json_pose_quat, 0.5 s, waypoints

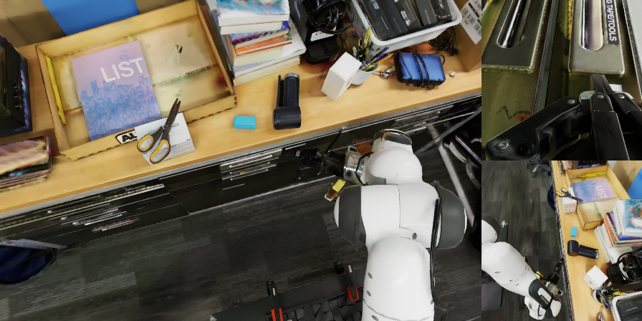R 593 -25 226, 48 88 -8, 1 8 100, 0. Camera 268 210 1340, 29 -6 -95, -23 -97 0
{"arm": {"position": [0.593, -0.025, 0.226], "rotation": [0.176, 0.171, 0.715, 0.655], "gripper": 0.000}}

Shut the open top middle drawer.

{"arm": {"position": [0.571, -0.010, 0.221], "rotation": [0.176, 0.165, 0.709, 0.663], "gripper": 0.040}}
